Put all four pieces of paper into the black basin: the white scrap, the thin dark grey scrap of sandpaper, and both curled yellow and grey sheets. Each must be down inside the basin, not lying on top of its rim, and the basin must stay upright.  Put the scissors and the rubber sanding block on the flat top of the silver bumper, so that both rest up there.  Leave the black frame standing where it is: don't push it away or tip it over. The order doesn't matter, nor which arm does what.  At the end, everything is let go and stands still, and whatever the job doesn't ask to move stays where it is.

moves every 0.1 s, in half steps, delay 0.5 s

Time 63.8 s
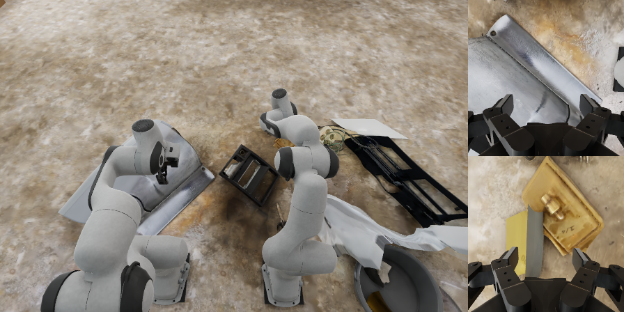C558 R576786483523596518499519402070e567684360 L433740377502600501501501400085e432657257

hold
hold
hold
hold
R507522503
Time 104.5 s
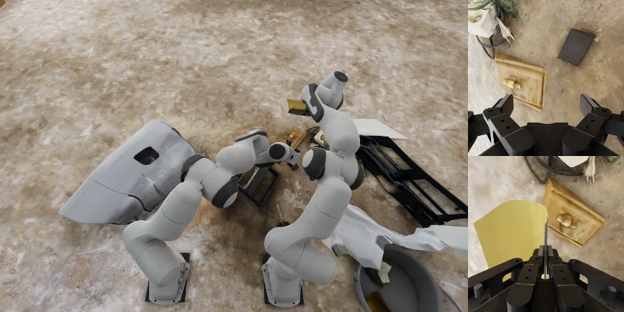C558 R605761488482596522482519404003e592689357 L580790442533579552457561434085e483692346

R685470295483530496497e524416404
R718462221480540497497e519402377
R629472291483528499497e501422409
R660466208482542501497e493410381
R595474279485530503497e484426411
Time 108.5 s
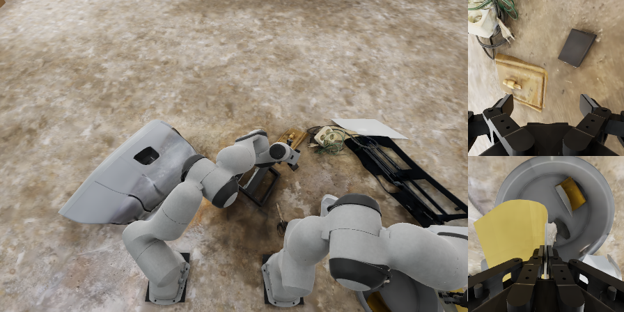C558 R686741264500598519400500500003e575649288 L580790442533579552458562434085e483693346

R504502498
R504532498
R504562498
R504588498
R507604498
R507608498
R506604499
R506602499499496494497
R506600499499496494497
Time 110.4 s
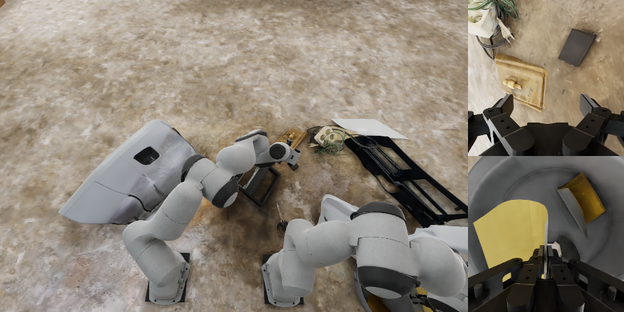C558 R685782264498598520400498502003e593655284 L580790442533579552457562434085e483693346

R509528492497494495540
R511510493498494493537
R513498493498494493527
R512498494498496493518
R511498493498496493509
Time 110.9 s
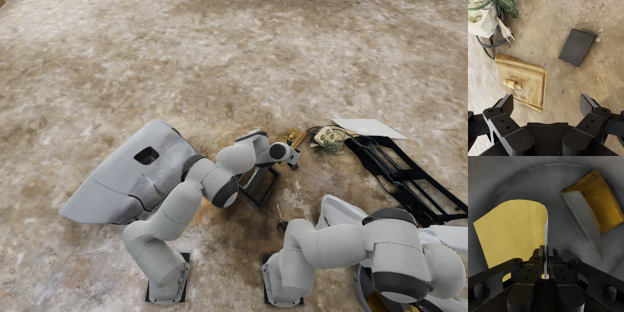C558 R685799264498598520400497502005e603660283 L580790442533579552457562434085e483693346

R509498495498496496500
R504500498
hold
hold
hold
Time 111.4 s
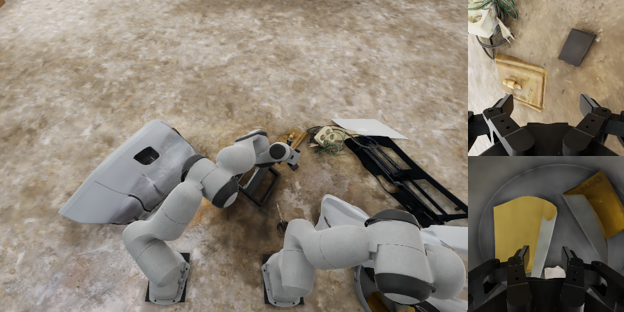C558 R685802264498598519400498502043e605661282 L580790442533579552457561434085e483693346

hold
hold
R500476500
R500450500
R500422500
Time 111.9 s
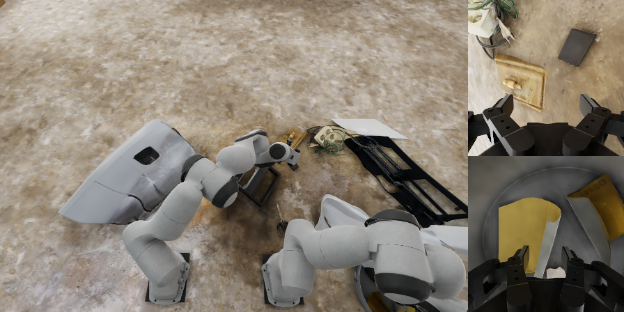C558 R686801264500598519400500500043e605661282 L580790442533579552457561434085e483692346

R493400502
R486376502500500503511
R482358501499502504511
R479348501499504504519
R477344500498504506511
R476346501499504507519
R474348500498504509511
R476352498498504509520
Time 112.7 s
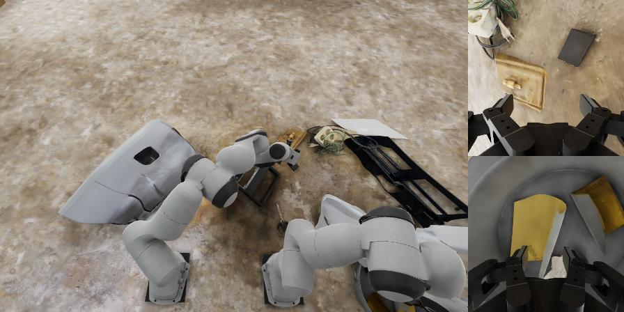C558 R689789264502598519400502499050e599657283 L580790442533579552457561434085e483692346

R477354497497504507512
R478398495497504507510
R478440495497504507500
R477476494497504507500
R477496494497504510500
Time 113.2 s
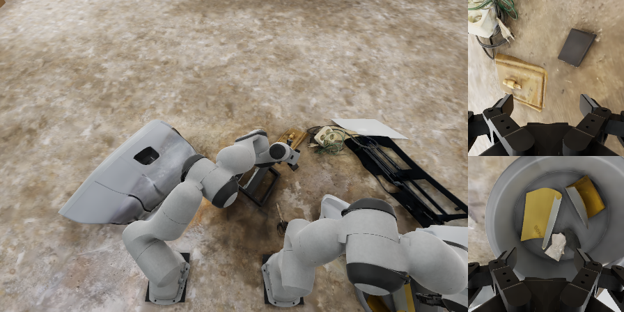C558 R689762264503598520400503498074e585652286 L580790442533579552457561434085e483692346

R477500494497504510500
R477500494497504510500
R484498495497504507500
R491496498
R496494502
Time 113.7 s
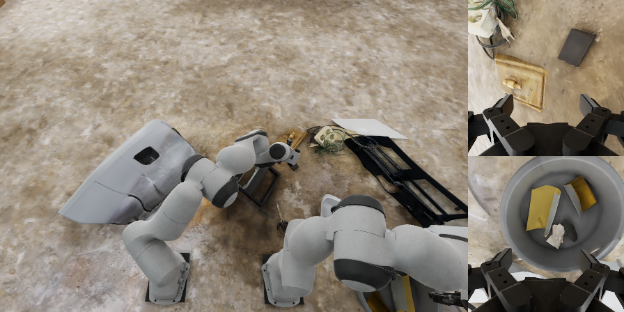C558 R689746264504598520400504498085e578650287 L580790442533579552457561434085e483692346

R497494503
R499494502
R500496500
hold
hold
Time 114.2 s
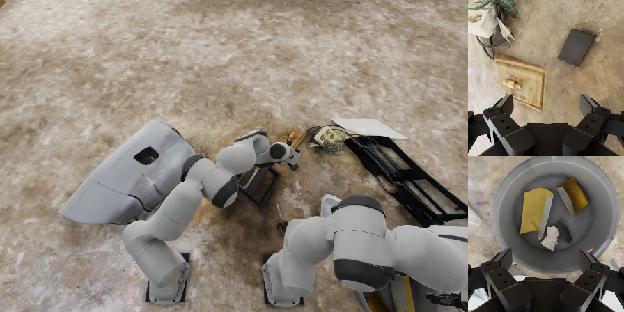C558 R686747263500598519400500500085e578650287 L580790442533579552457561434085e483692346

hold
hold
L502502501497496497500e500502503
L504502508489480494500e503508503
L509506515480460487500e509518505
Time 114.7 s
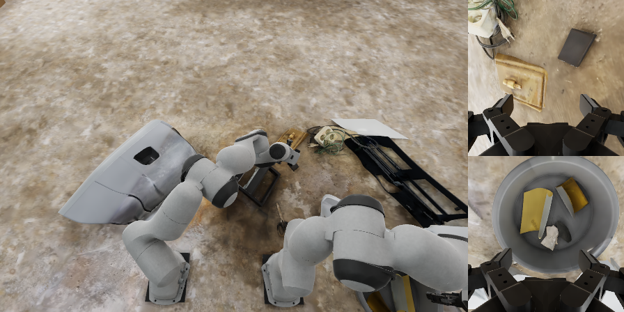C558 R686746264500598518400500500085e577650287 L580790442533579552457561434085e483692346

L516508518469436478500e513530506
L525512517458418472500e519542508
L537520509451404466500e525556510
L545530495444398465500e531568512
L555536480442396467500e533576513
L559538468441402471500e533580513
L561534462446412475500e531578512
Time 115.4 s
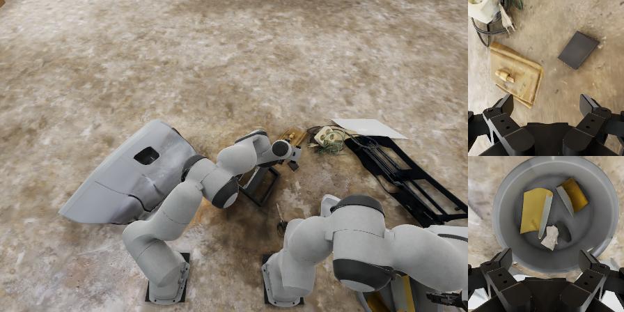C558 R686746263500598518400500500085e577650287 L579791442527583548476554420085e484693346

L555526467454428481500e528572510
L543520481470446486500e521562509
L531516499483466492500e517550508
L521514512494478495500
L516512518498486496500
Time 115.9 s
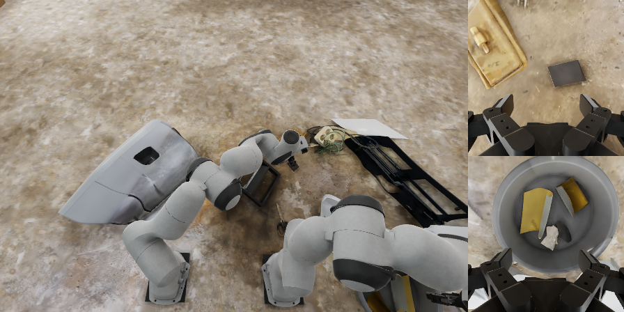C558 R686746263500598518400500500085e577650287 L584794435519594527537518409085e487698346

L512510520501490498500
L511510519501490498500
L511510519501492498500
L511506519503494500500
L509500518
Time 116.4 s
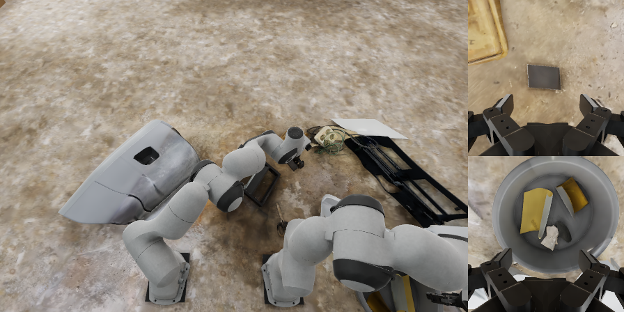C558 R686746263500598518400500500085e577650287 L589796429520597515558500419085e489702346

L507494513
L505490509
L502492504
L499494502
L496498499
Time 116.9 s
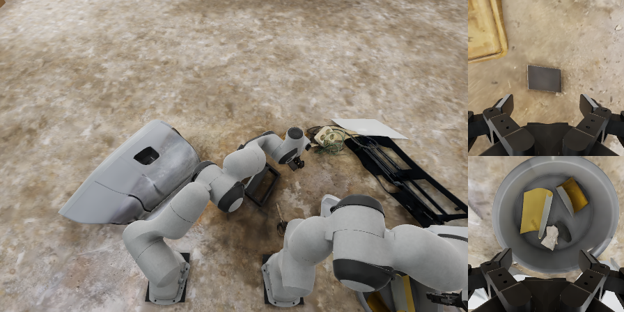C558 R686746263500598518400500500085e577650287 L590798430520597514561499421085e489705347

L496502499
L494502498
L496502499
L497502497
L497502497
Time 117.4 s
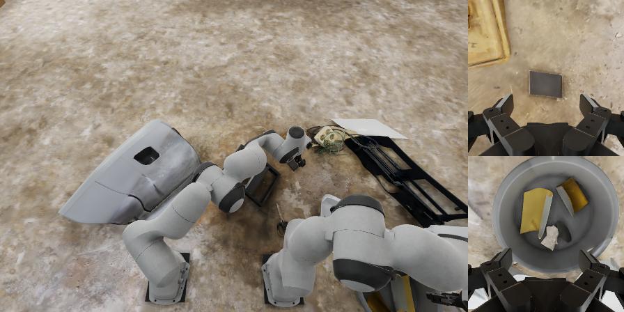C558 R686746263500598518400500500085e577650287 L591797431521597515562499422085e490707347

L497502497
L497500497
L497500497
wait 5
L503526503503500493500
L509554505507500488500
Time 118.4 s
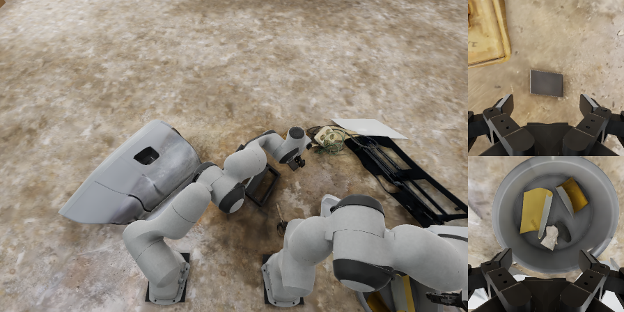C558 R686746264500598518400499500085e577650287 L591797431520597516562500421085e490707347

L508552506507500488500
L511566509505498491500
L517574517505498494500
L521562519504500495500
L524552522504500495500
L525534523504500495493
L525520523505500494493
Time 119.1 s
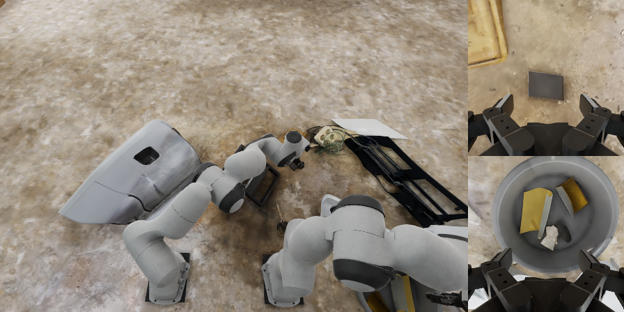C558 R686747264499598518400499500085e577650287 L591803431523596518562500421085e490709347

L523510519504500495489
L520506516504500495493
L520504513504500495495
L517504511
L517504511
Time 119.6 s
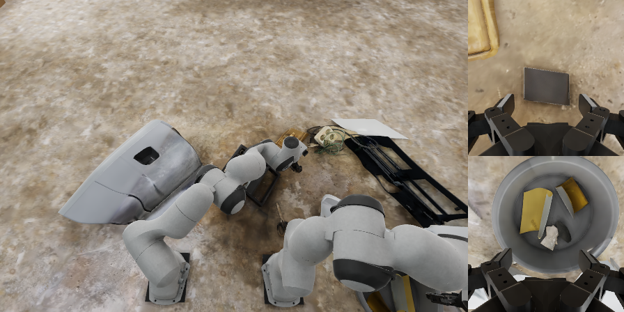C558 R686747264499598518400499500085e577650287 L591812431523596518562500422083e491715348

L515504510
L514500511
L511496509
L505494507
L503494503
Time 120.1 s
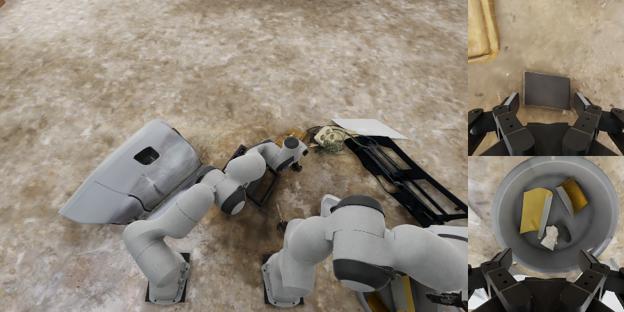C558 R686747264499598518400499500085e577650287 L592813433524595519562500422071e492717349

L500496500500500500460
L498498499499500502460
L497500497499500502460
L497502497499500502460
L495502496499500502460
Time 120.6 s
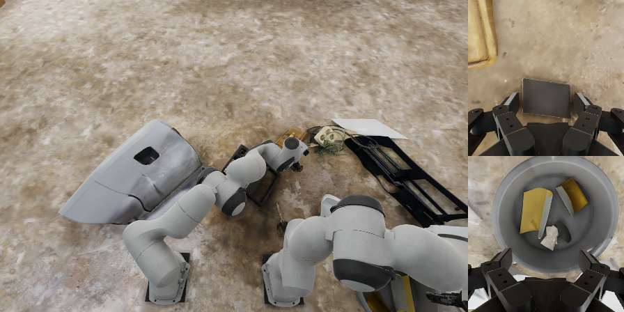C558 R686747264499598518400499500085e577650287 L594814434526595520562500422071e492720349

L495502496499500502460
L495502496
L495502496
L495502496
L495502496
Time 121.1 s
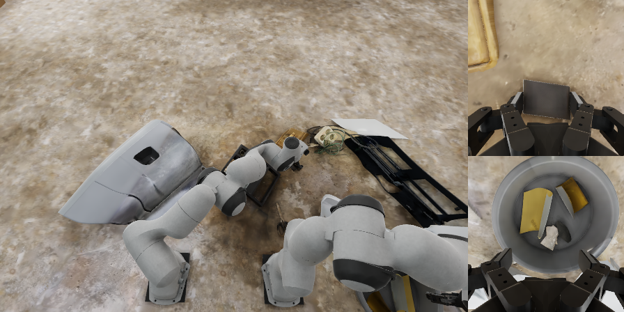C558 R686747264499598518400499500085e577650287 L595813434526594520562500422058e492720349

L495474496
L495446496
L495400496
L495358496
L492376494
L490414490
L487460487
L487492487
L489502488
L490498490
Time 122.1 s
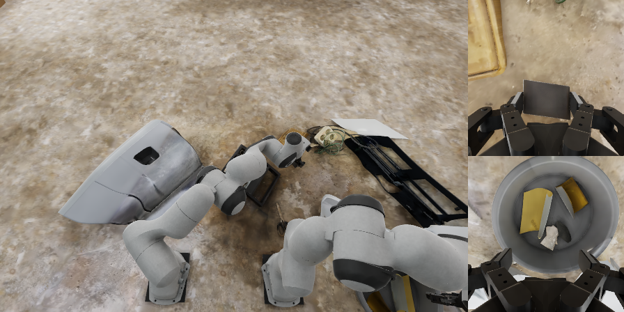C558 R686747263499598518400499500085e577650287 L596803435526594521562500422058e492716348

L494488495
L497484497
L500484500
L499492502
hold
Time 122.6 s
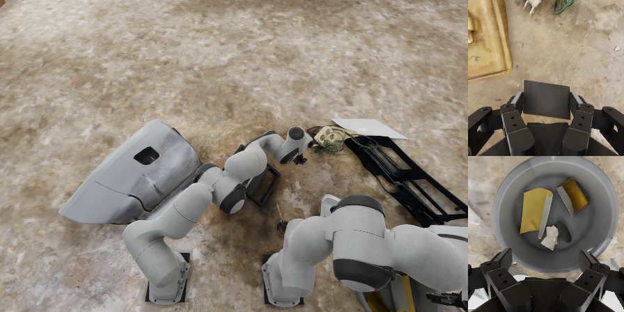C558 R686747263500598518400500500085e577650287 L595796434525595520562500422058e491710347

L502504501
L503506500
L506504499
L506502499
L507500501
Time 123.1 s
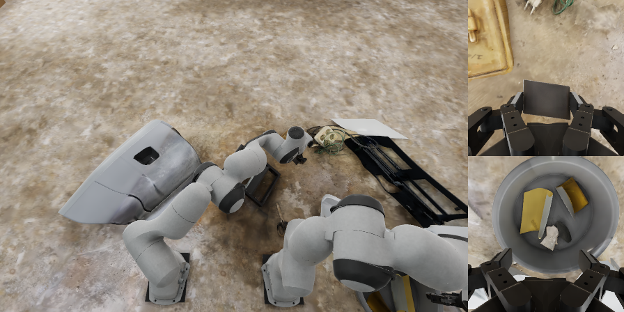C558 R686747263500598518400500500085e577650287 L594794434525595520562500422058e490707347

L504502501
L504502501
L503502503
L503502503
L494498511e497502503
L469488532502492501490e488490508
L429474563502482501490e472470516
L377454596502468504490e451444522
L317432623503456505490e427414524
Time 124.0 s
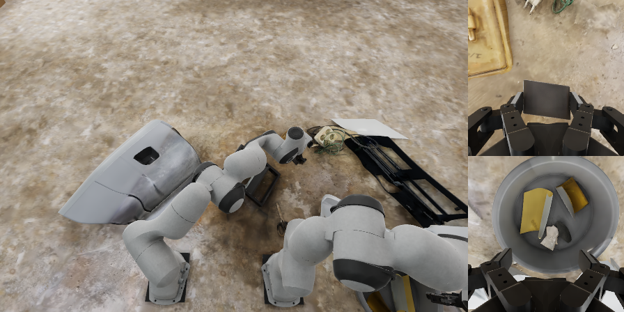C558 R686747263500598518400500500085e577650287 L594795433525595520563500422058e490707347

L256414635502444507490e405384519
L302430590501458508490e423398507
L265424578501452508490e410384497
L223420567501440508490e395370480
L279440538501452508490e419394476
L220428532501442508490e398380464
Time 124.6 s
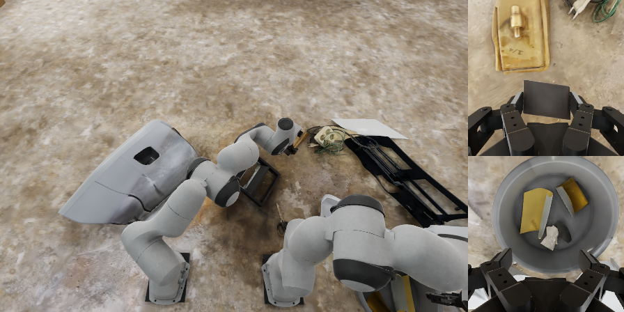C558 R686747263500598518400500500085e577650287 L578789449523594524575499433058e484703351

L304448504499458507490e428408465
L236438496499444507490e406394448
L170426476501428506490e388380426
L229442470502442504490e409402432
L182434440502432504490e396392406
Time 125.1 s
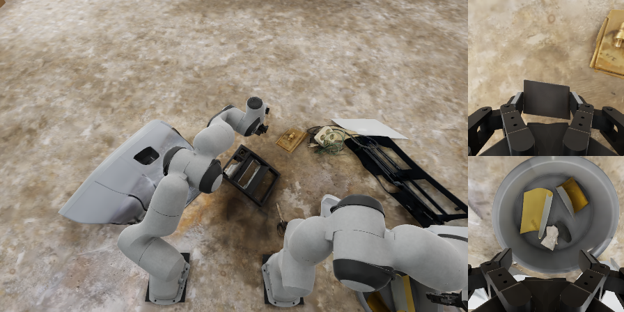C558 R686747263500598518400500500085e577650287 L534776471512594530592501462058e467686354

L289454434500452503490e430420421
L244452400502438501490e422414396
L202450361504424498490e417410367
L263462377503438500490e435428386
L239462337503430497490e436428359
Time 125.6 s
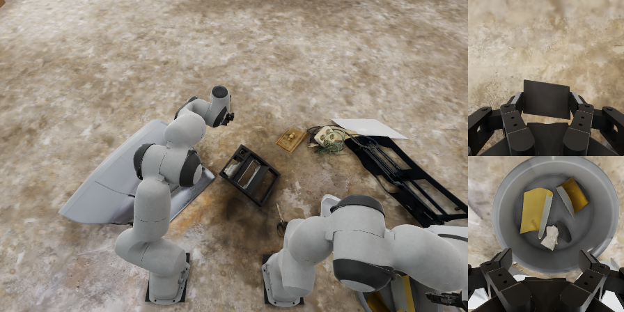C558 R686747263500598518400500500085e577650287 L483765476498595533600502499058e450671348

L339474371503452497490e461450392
L320478335504442495490e465450367
L304486297507430495490e472454347
L348490332504444498490e482464373
L349494302505440497490e491470354
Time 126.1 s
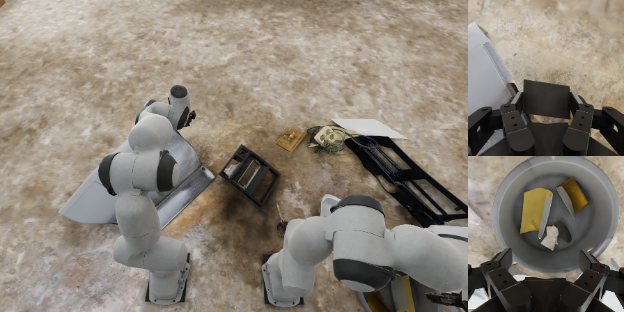C558 R686747263500598518400500500085e577650287 L437758464487594530593501536058e436659335

L370500288508436493490e504478344
L379510270509430492490e516484336
L398516267509432492490e526494336
L428520286509440492490e537502348
L459518321509450495490e541508369
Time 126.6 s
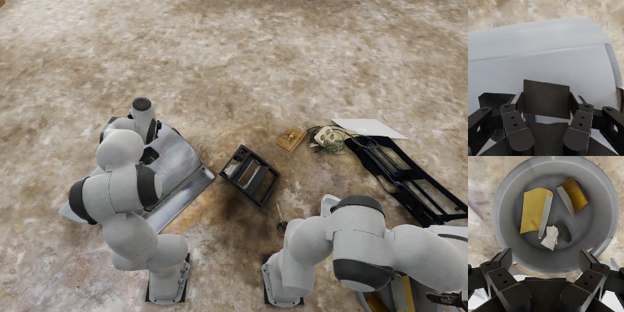C558 R686747263500598518400500500085e577650287 L395755435479595524569497572058e428651313

L482516363508462496490e538510395
L497510408507476498490e530510421
L504502447504486501490e520508447
L504498473503494503490
L503496484
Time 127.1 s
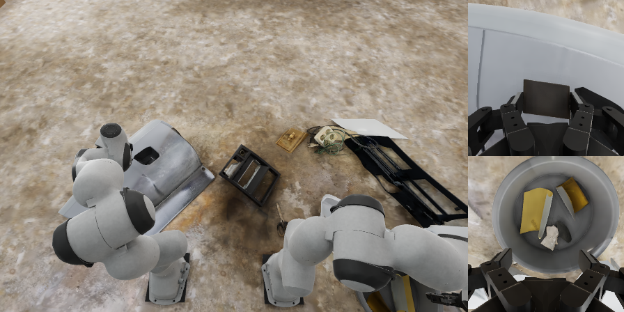C558 R686747263500598518400500500085e577650287 L373758398476596517533492594058e430648292

L500498490
L500498490
L500498490
L500498490
L501498493
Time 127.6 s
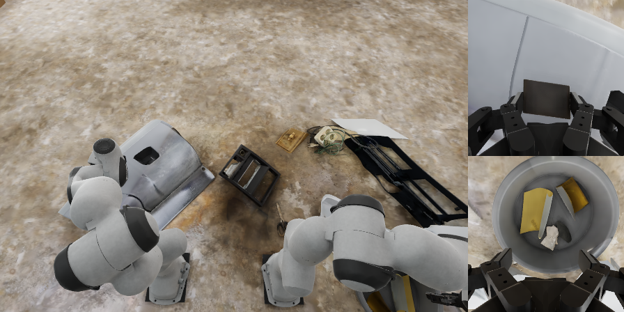C558 R686747263500598518400500500085e577650287 L371760385476596516520489597058e434649281

L501498496
hold
hold
L503500503
hold
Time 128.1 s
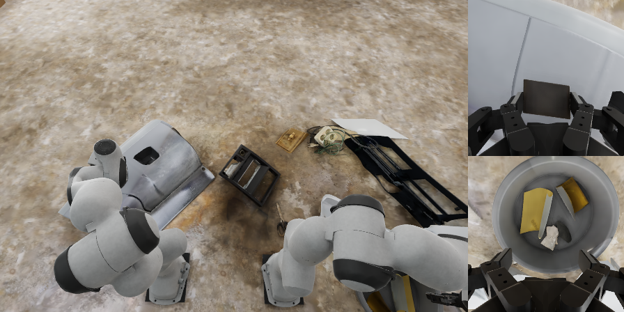C558 R686747263500598518400500500085e577650287 L371760384475595516520489597058e434649280

hold
hold
hold
hold
L499530502
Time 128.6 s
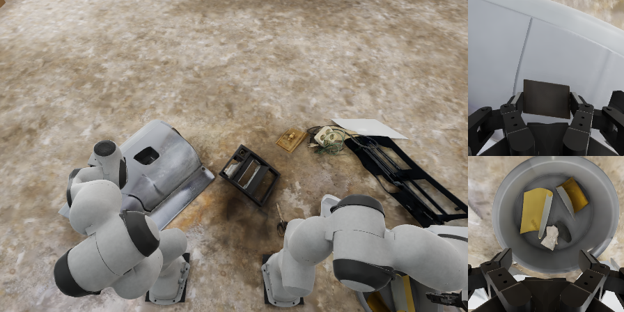C558 R686747263500598518400500500085e577650287 L371759383475595517520488597058e434650279

L499560502
L499578502
L497578500
L492566501
L486542502
L485524503
L486512502499498502519
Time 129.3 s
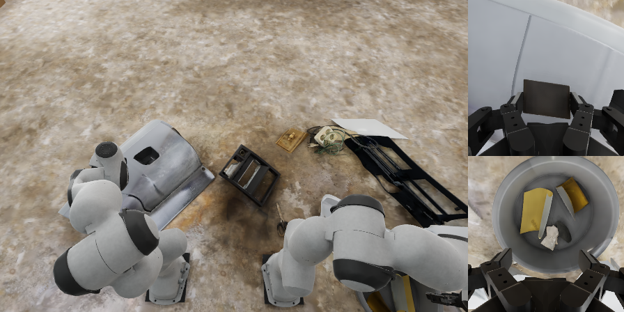C558 R686747263500598518400500500085e577650287 L372762383475595518520487597058e433649280

L486506502499498502519
L488504503499498502519
L488504503499498502513
L488504503
L492504504
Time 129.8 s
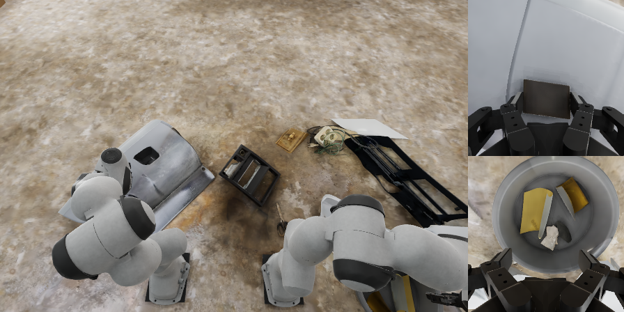C558 R686747263500598518400500500085e577650287 L373771383476596517520488597058e431648287

L495504506
L498502506
L499500504
hold
hold
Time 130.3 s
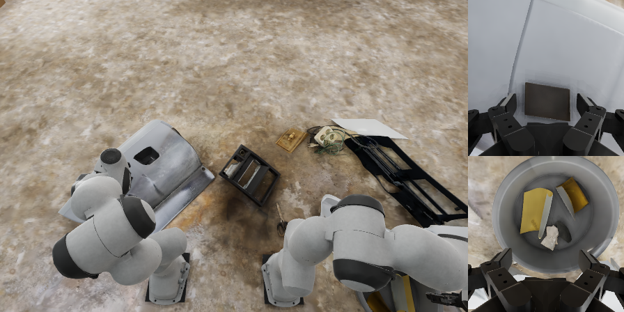C558 R686747263500598518400500500085e577650287 L372772383475595517520488597077e431648288

hold
L500468497
L500438497
L515402507500504500500
L534374515500506497500
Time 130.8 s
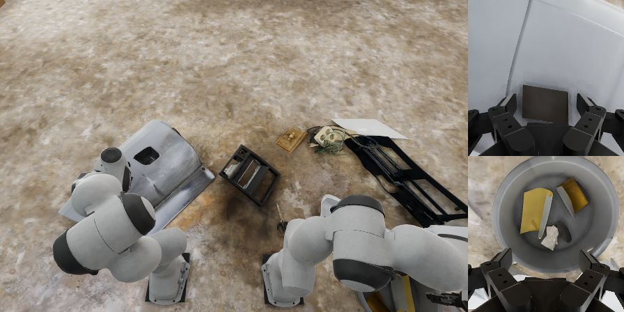C558 R686747263500598518400500500085e577650287 L371772384475595516520489597077e430648289

L566368533499514494488
L590374544499518494488
L604388553498522493484
L609398556496524492492
L607402558495524491487
L602404559495524491492
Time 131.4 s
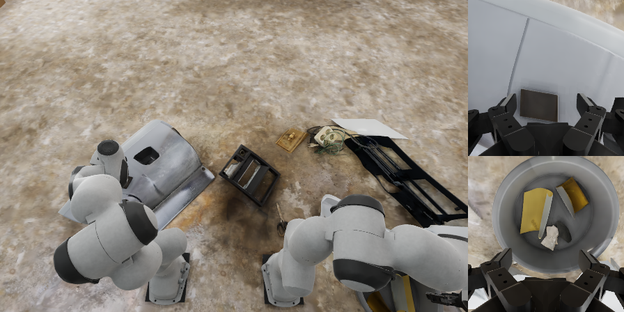C558 R686747263500598518400500500085e577650287 L371761386473595516519489598076e433649284

L600402560493524489487
L600402560492524491492
L573432540492518491495
L547464525493514492500
L525492507493510492500
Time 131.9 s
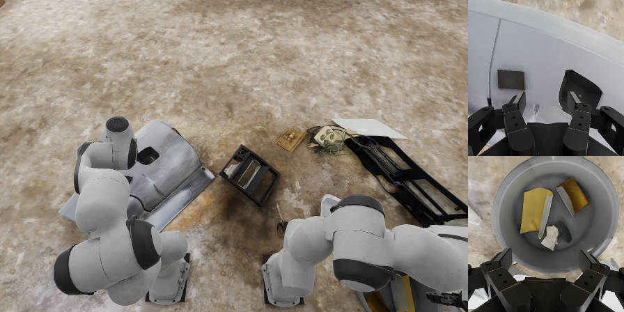C558 R686747263500598518400500500085e577650287 L387740398475595519529489595052e435650277

L515506497493508492500
L513506493493508492500
L513502493495508491500
L512498494496506492500
L508498496498504496500
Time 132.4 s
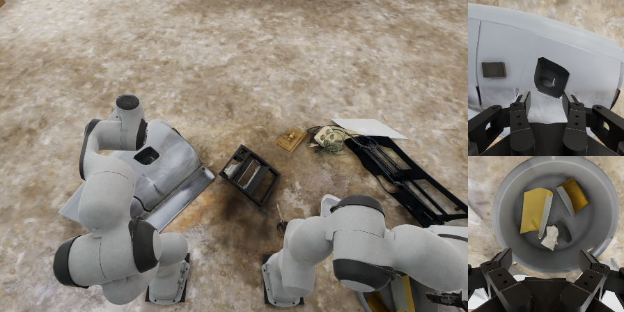C558 R686747263500598518400500500085e577650287 L399725408477595520536489593042e435650278

L507498498
L504500498
hold
hold
hold
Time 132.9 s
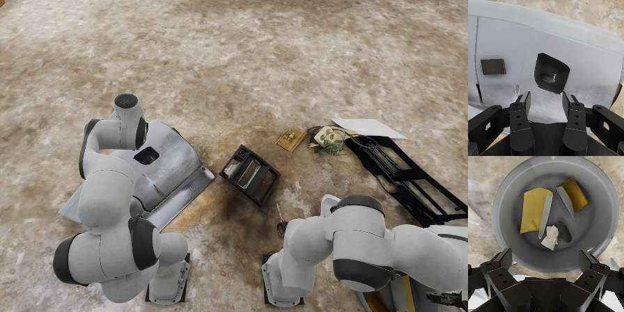C558 R686747263500598518400500500085e577650287 L400726407480596518538490592042e434649279

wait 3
L513504506500502500500e499500504
L552514528498510499500e494496521
L613534557496522499500e490492548
L687558586494534498500e489490584
L762586602493544499500e499490622
L707572584496532499500e503492608
L751592571493536499500e520498626
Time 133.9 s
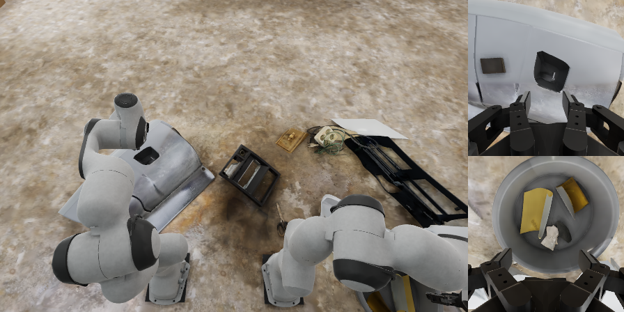C558 R686747263500598518400500500085e577650287 L402726407481596518540491591042e434649280

L802612545493544497500e541508638
L738588532495534496500e538508610
L801612495491540495500e563518620
L701580495494526498500e548516587
L765606454491536495500e575528596
